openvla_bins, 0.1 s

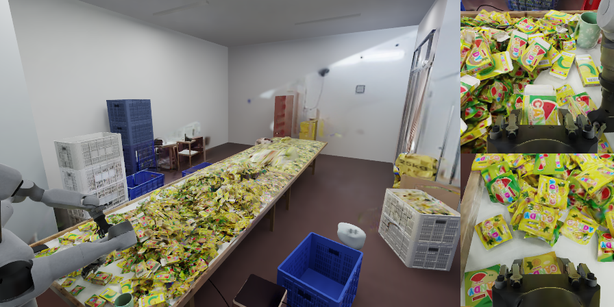R -836 722 1355, -46 75 47, 49 -22 84, 54. L -720 556 1415, 55 83 -12, -52 22 -83, 55. Camera 1059, 0 -97 -26

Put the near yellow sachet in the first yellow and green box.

128 128 128 128 128 128 36 128 128 128 128 128 128 39
